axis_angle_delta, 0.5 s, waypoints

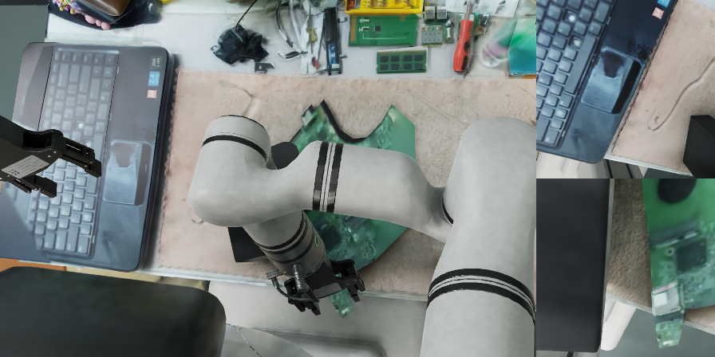R 92 -104 68, -38 -18 -91, 41 -91 0, 46. L 211 189 230, -26 -32 -91, 37 -90 21, 62. Camera 154 -196 861, 10 23 -97, 8 -97 -22

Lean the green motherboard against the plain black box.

right position: -0.1 0.0 -5.6; rotation: 0.16 -0.45 -0.88 3.6
left position: 0.0 0.0 0.0; rotation: 0.20 -0.31 -0.93 0.1; gripper: 6.3
